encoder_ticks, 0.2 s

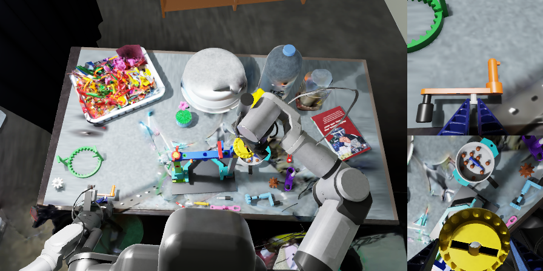R joints -86 -53 57 -89 -81 94 12, 452 -156 331, 18 -5 -98, -73 -68 -10, 82. L joints 15 62 -32 -104 -26 22 2, 299 375 52, 72 -3 -70, -1 -100 3, 11. Camera 39 -12 1326, 40 0 -91, 5 -100 2
1072,1449,2692,1039,1126,3120,2188,82,2220,2752,1683,865,1750,2295,2065,11

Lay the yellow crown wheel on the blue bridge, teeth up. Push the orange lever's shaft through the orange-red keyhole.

1047,1492,2699,1064,1129,3129,2207,67,2220,2752,1683,865,1750,2295,2065,0
